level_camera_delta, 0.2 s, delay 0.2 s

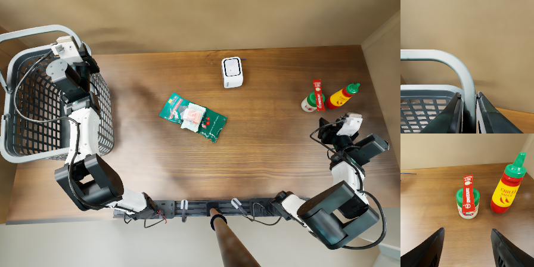R 489 754 277, 5 44 90, 100 1 -6, 60. L -413 574 479, -22 9 97, 98 2 22, 16. Camera 905, -1 96 29, 100 2 0

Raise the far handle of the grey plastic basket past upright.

R500500500500500500499 L498500499500497500496
